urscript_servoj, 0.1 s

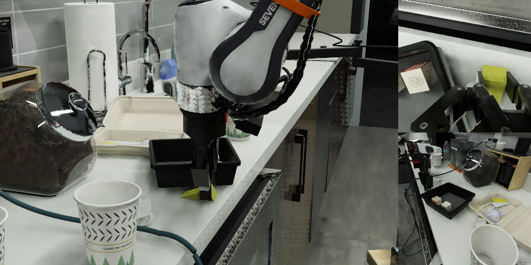R joints -19 7 -14 -140 -18 151 -5, 289 408 18, 18 -5 -98, -96 21 -19, 31. Camera -614 445 385, 96 -2 -28, -2 -100 0
servoj([-0.3300, 0.1273, -0.2426, -2.4445, -0.3177, 2.6361, -0.0810])
rq_move(165)

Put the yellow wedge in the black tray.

servoj([-0.3260, 0.1217, -0.2443, -2.4445, -0.3137, 2.6291, -0.0883])
rq_move(255)
